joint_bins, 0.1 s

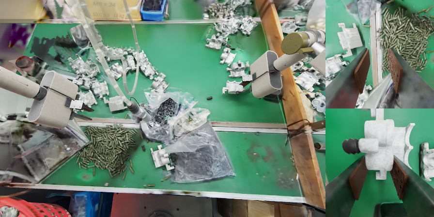R joints -12 71 -38 -83 -74 111, 677 -350 59, 2 19 -98, 100 -8 0, 33. L joints 6 47 -92 -98 75 44, 514 269 154, -2 -28 -96, -100 3 2, 27. Camera 360 -31 672, 34 5 -94, 4 -100 -4

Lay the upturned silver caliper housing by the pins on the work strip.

127 130 131 128 129 126 0 129 133 147 122 122 131 83
